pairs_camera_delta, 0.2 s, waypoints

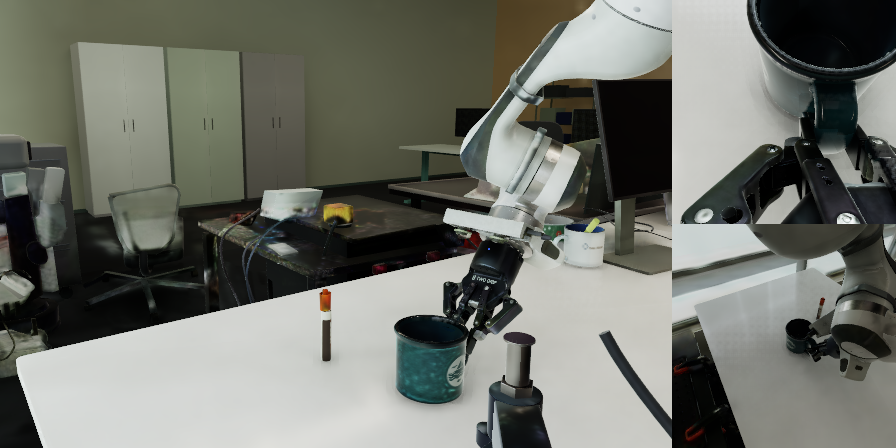R 192 183 852, -48 84 -26, -67 -15 72, 27. Camera 408, 0 -98 -21

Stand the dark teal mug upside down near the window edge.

position x=+0 y=-1 z=-2 rotation rx=-0.3 ry=+0.1 rz=-0.2 grip=-27
